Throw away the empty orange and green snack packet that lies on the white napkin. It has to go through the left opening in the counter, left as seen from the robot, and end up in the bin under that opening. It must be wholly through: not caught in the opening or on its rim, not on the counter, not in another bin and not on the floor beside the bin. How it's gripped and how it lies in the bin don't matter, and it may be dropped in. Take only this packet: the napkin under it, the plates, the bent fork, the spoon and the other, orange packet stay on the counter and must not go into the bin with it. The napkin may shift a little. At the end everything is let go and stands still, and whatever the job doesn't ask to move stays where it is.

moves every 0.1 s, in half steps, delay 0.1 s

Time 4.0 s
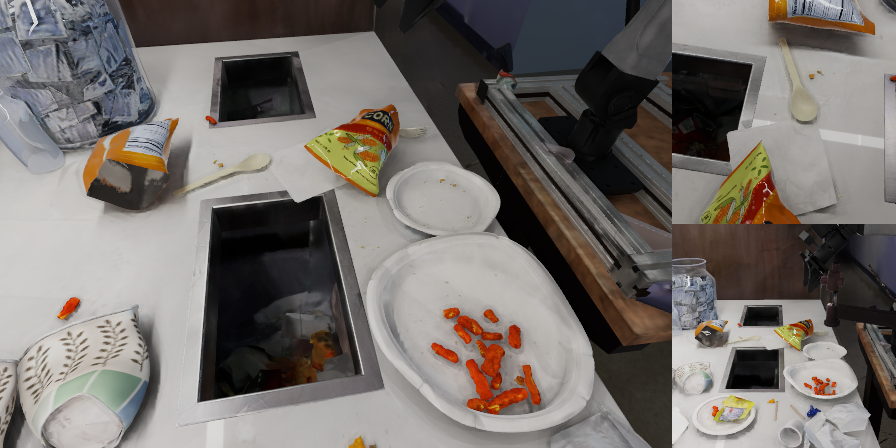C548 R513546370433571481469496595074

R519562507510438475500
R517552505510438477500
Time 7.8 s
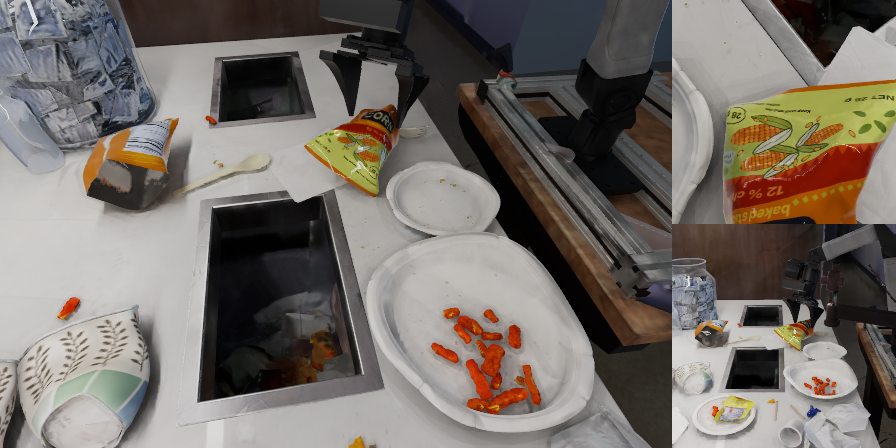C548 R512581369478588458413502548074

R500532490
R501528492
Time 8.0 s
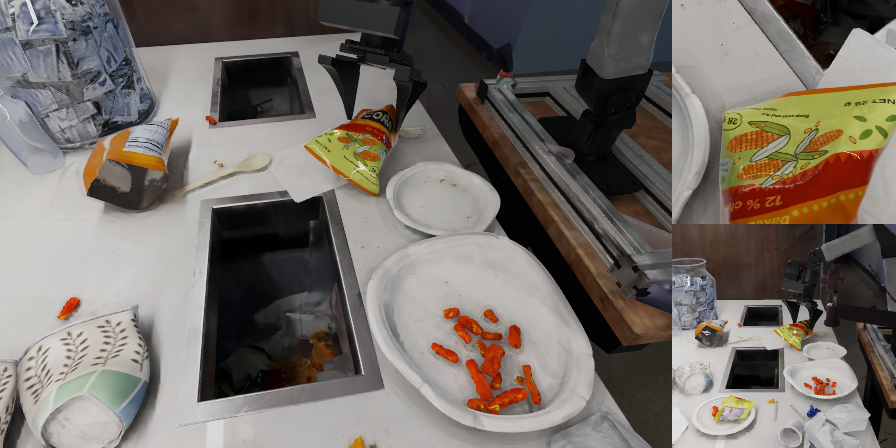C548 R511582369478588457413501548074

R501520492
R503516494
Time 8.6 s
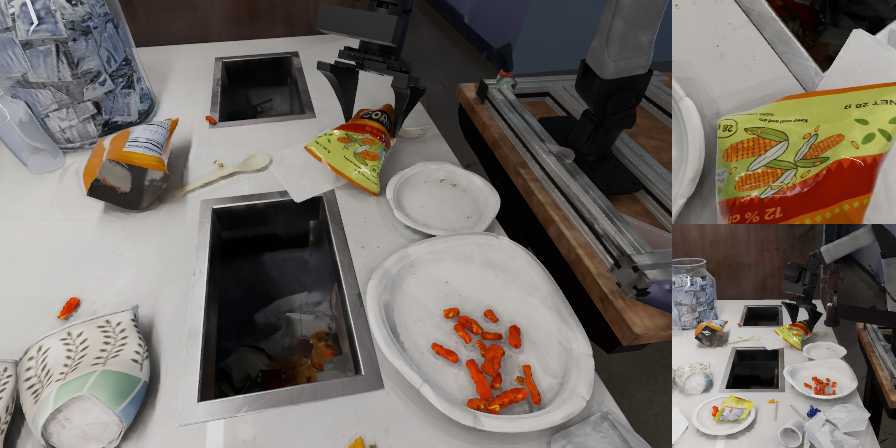C548 R511584368478588457413502549074

R502508500
R500502502
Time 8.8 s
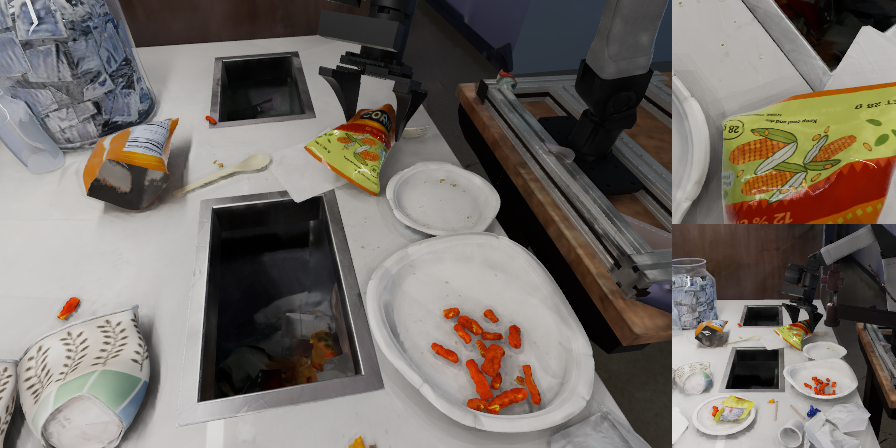C548 R512585367478588457413502549074

R497500504
hold
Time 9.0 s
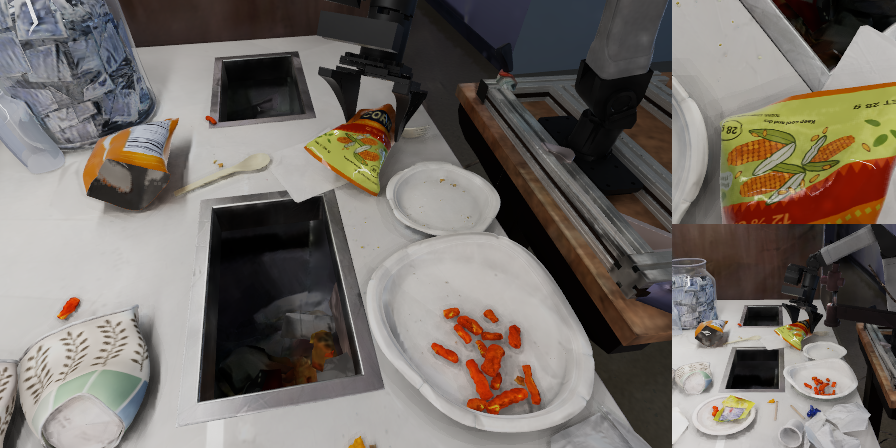C548 R511585367478588458413502549074

hold
hold
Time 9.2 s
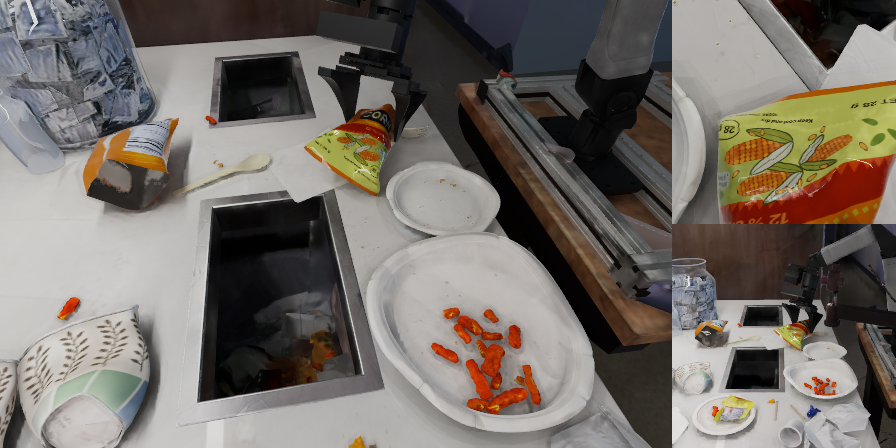C548 R511585368478588458413502550074

hold
R502500500500500500467
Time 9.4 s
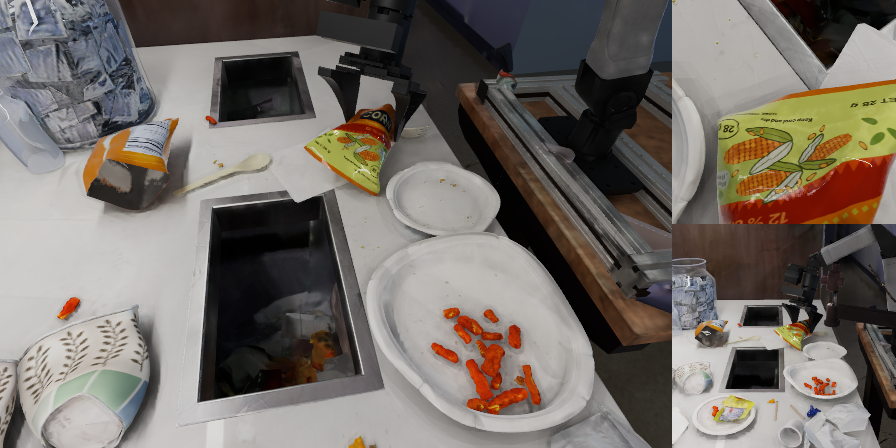C548 R511585368478588458413502550074

R502500500500500500467
R502500500500500500476
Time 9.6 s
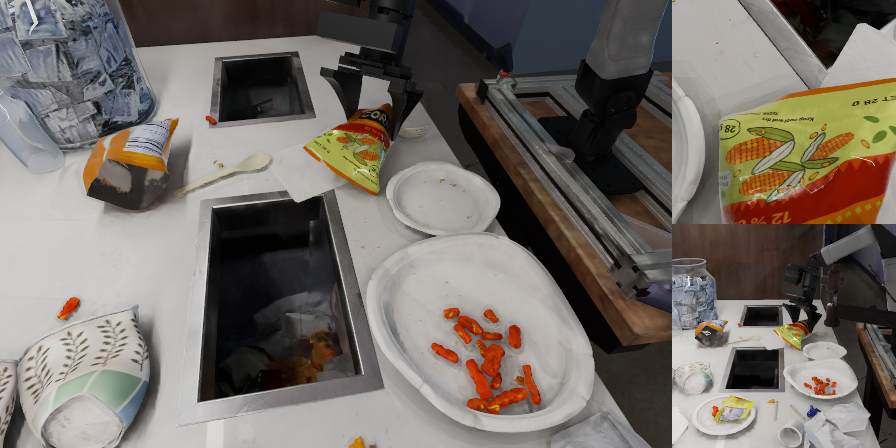C548 R511585368478588458413502550063

R500500500500500500478
R500500500500500500479
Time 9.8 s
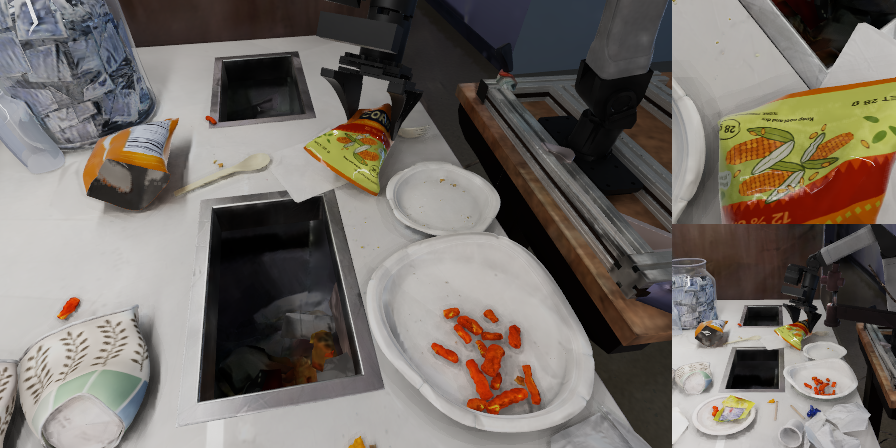C548 R511585368478588458413502550062

R500500500500500500479
R494472485500508500490
R487442468500518500490
R476430446500530500490
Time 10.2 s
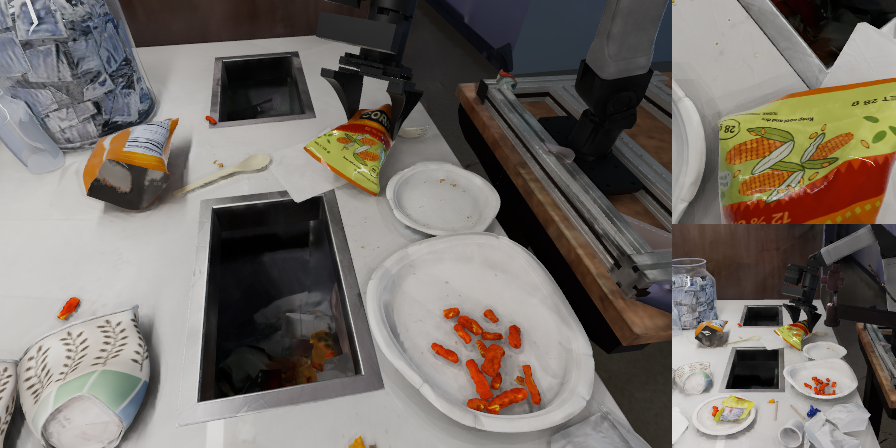C548 R511584366478589459415503552062

R466424432500540502490
R472440445500540502490
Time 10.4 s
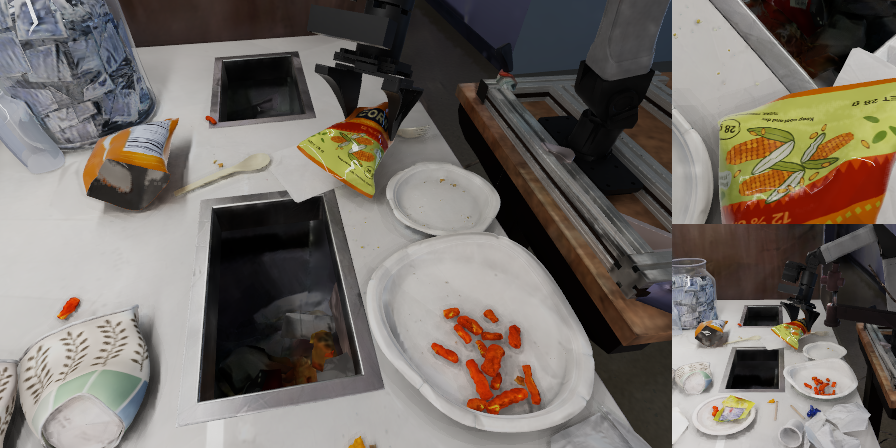C548 R509579360475589461418502557062

R472452445500544502490
R467458442499548504490
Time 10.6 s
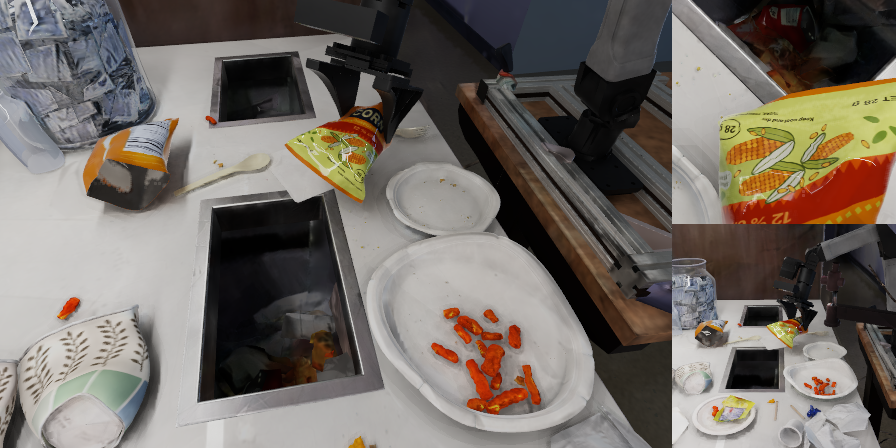C548 R508578356474589463422503562062

R460460447501544506490
R452466434499544508490
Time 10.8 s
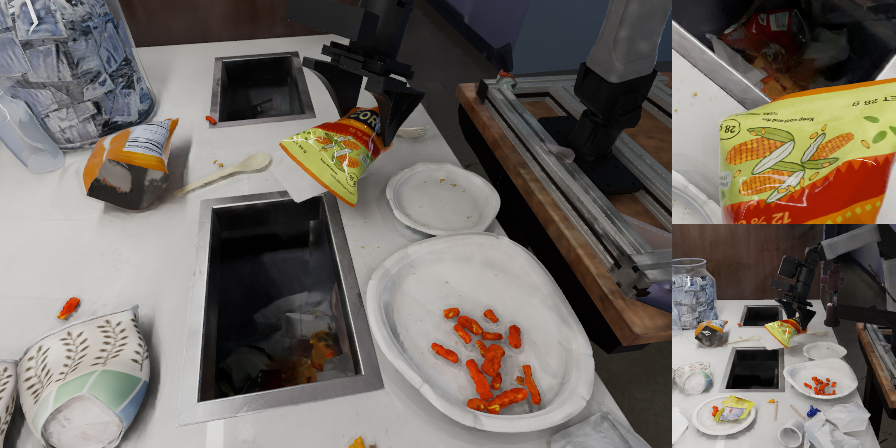C548 R507575352471590467428502569062

R450478431499546506490
R453486436499544504490
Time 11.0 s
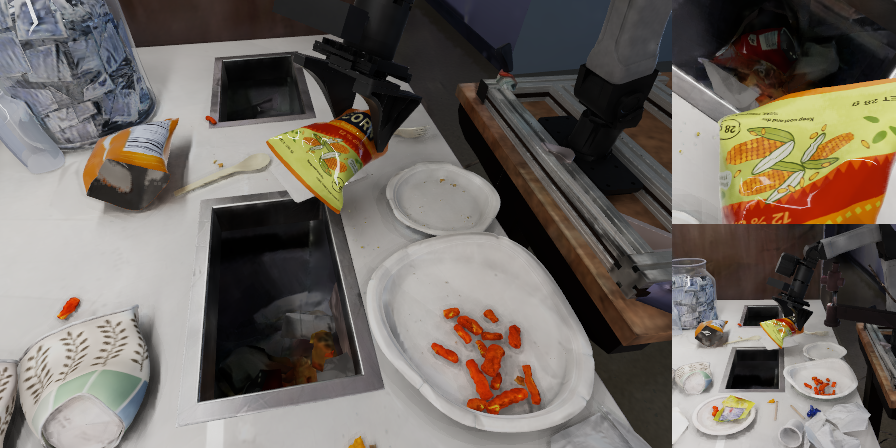C548 R504574347467589470434501575062

R454490432497546504490
R452490430497548504490
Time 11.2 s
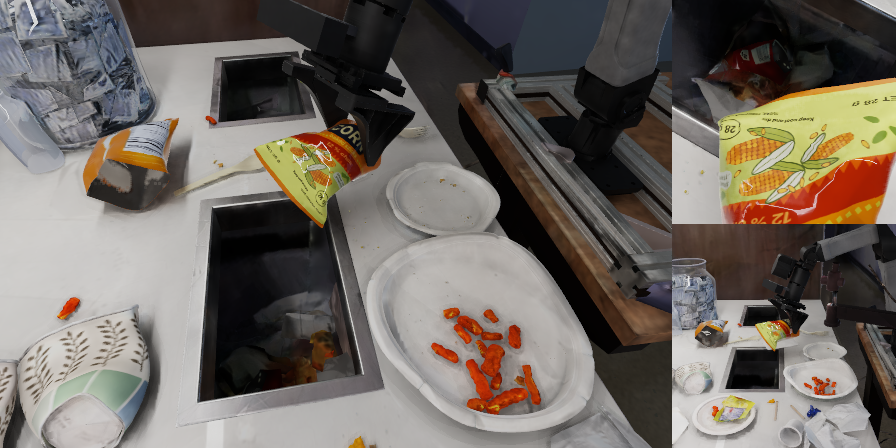C548 R502574341465590473441501581062

R452490434497546506490
R452494430497546506490
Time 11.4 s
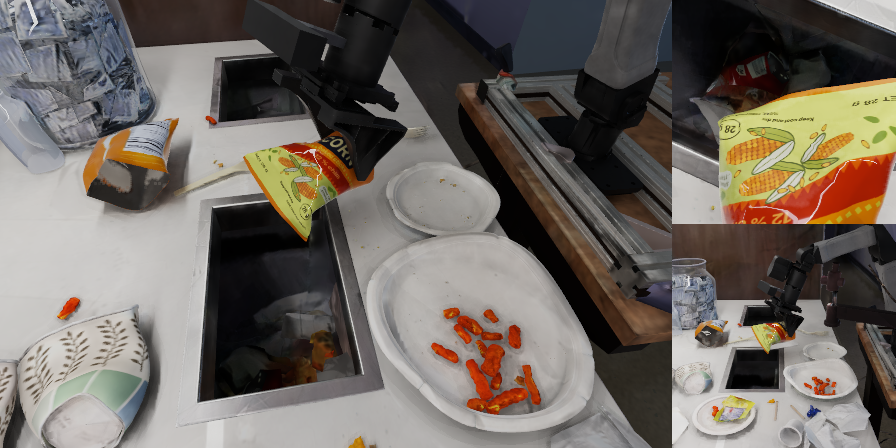C548 R498574333461590478452501588062

R457502428499546504490
R460504435499544504490
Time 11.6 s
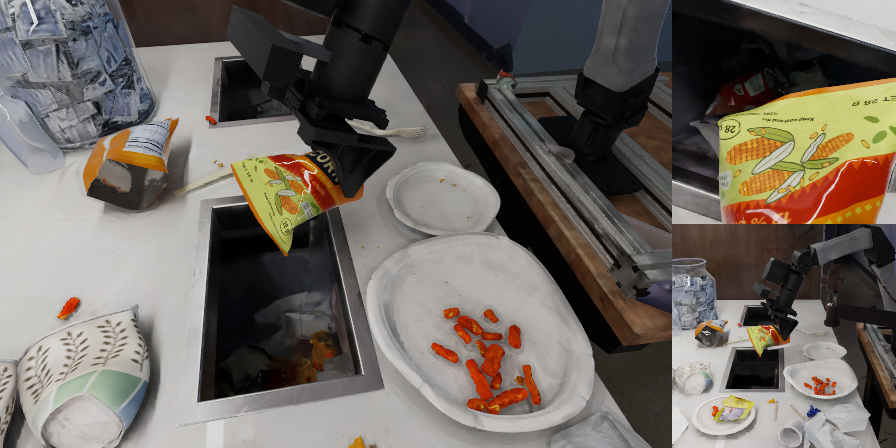C548 R496575329459589481458500591062

R465516438500544502490
R474522447500544500490
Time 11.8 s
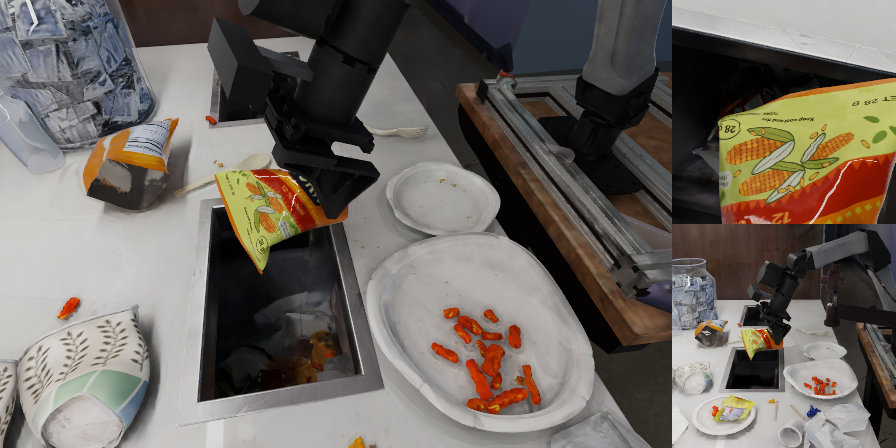C548 R493576322456589485467500594062

R475524453500542500490
R483516469500532500490
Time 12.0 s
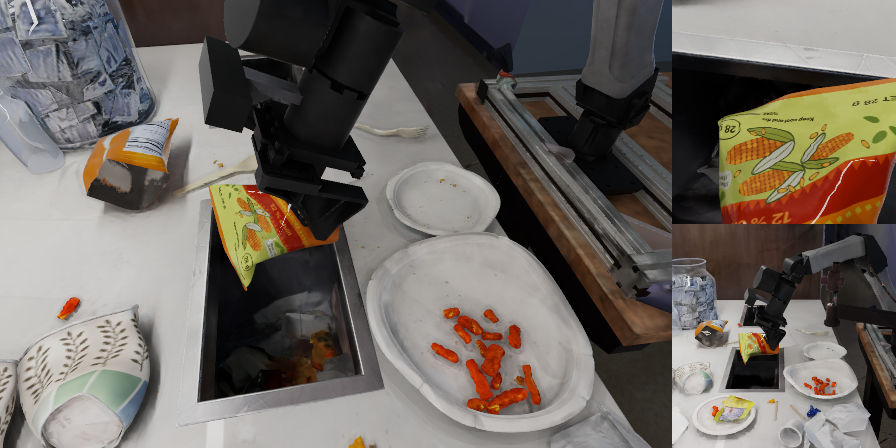C548 R490580316454588490478500598062

R489516480500522500490
R492516489500514500490
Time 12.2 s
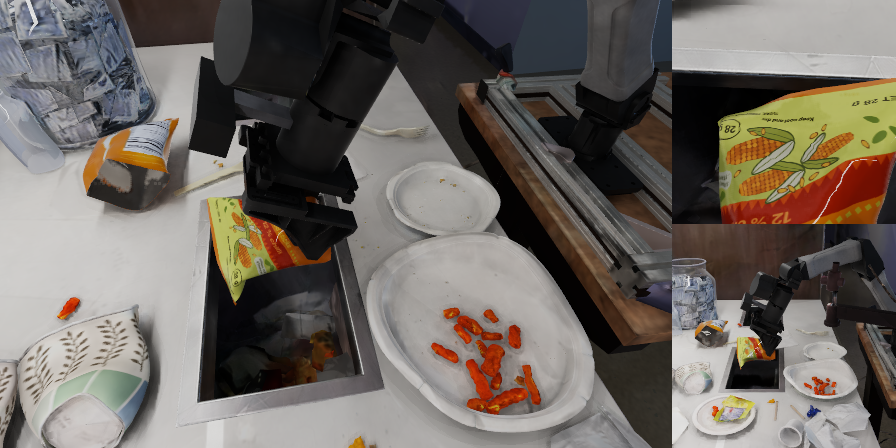C548 R489581314454589492483500599062

R489516490500508500490
R488516488
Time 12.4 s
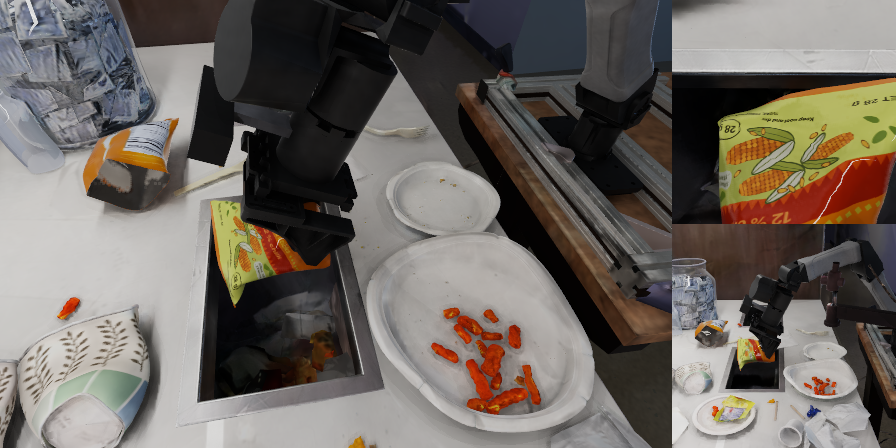C548 R490584314455589495487499599062

R486512486
R484508483
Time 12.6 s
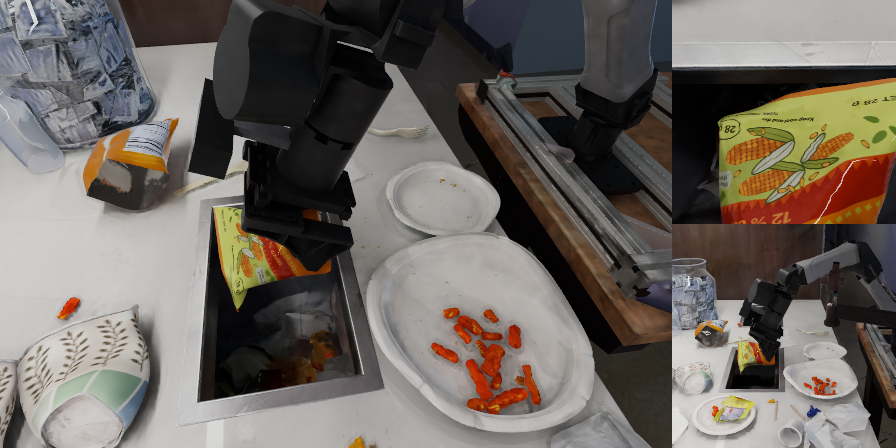C548 R490586314456590496487498599062

R483504481497502506490
R483504481497502506490
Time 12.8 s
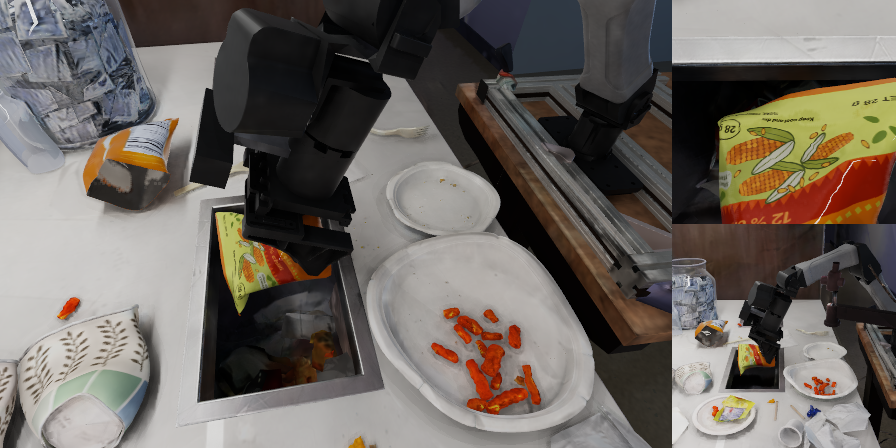C548 R490587314456590496487498599062

R483504481497500506490
R484500485495500505490
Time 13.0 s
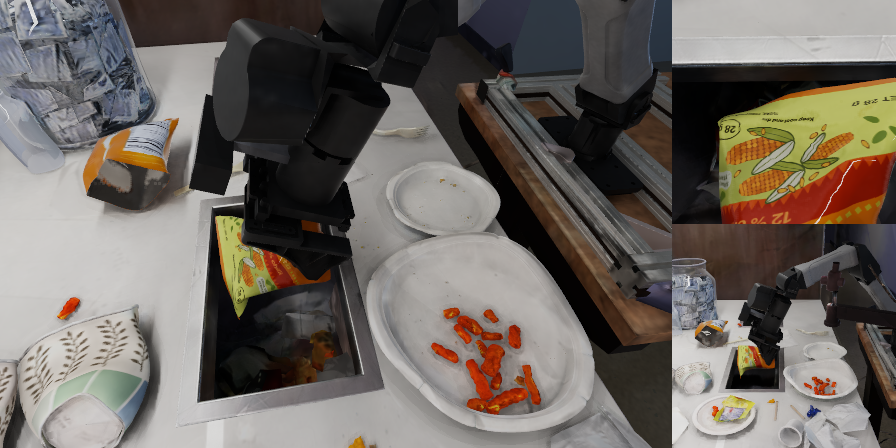C548 R490588313456590496488498599062

R484494487495500505490
R483490489495500505490
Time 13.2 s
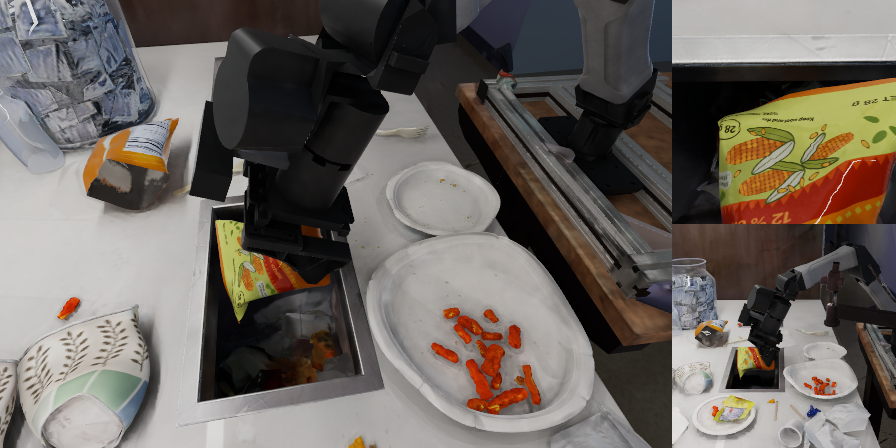C548 R489589313456590496487498599062

R487492490497500506490
R487492490
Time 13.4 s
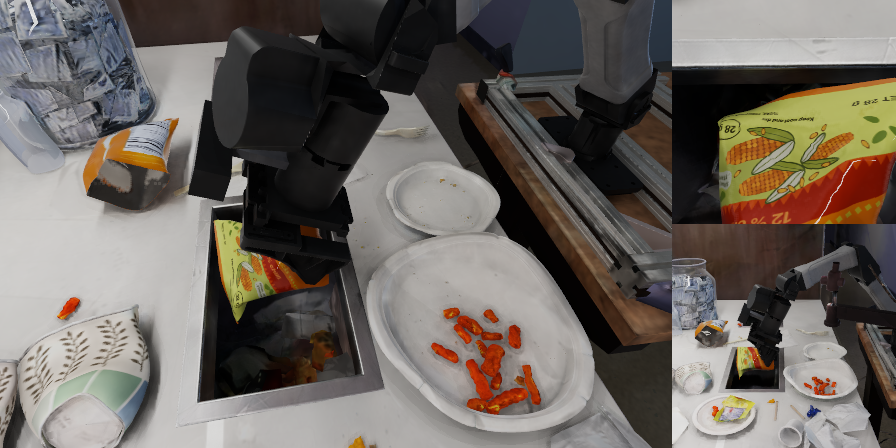C548 R489589313456590496487498599062

R487492492
R489492492
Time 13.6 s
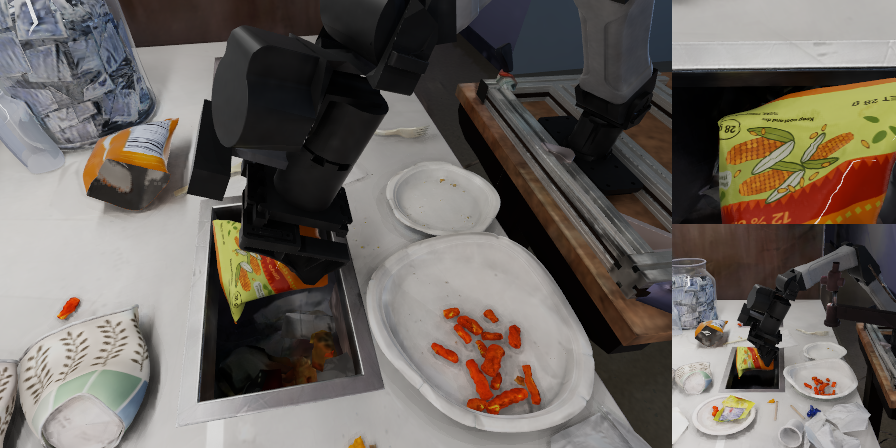C548 R489589312455589496487499599062

R491494493
R495496495
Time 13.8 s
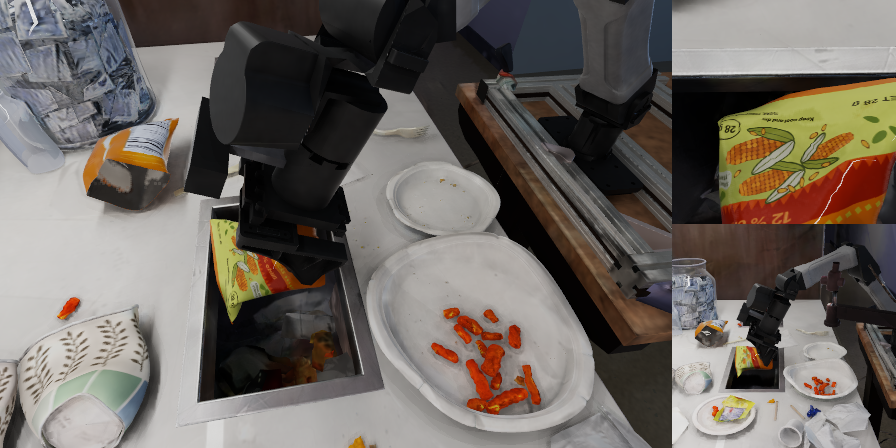C548 R488588312454589495487499599062

hold
hold
